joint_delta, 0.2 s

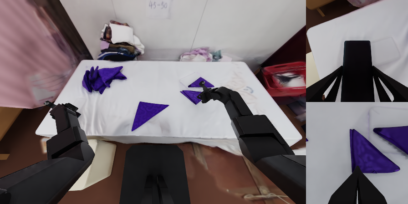R joints -21 28 8 -60 -21 41 48, 595 -325 66, 40 27 -87, 57 -82 1, 0. L joints 14 -18 35 61 9 25 -48, 461 610 53, 24 50 -83, 90 -43 0, 72. Torso joints 40. Base. Camera 218 22 645, 50 0 -87, 0 -100 0

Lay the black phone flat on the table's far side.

L489515480597476519437459 B500500500
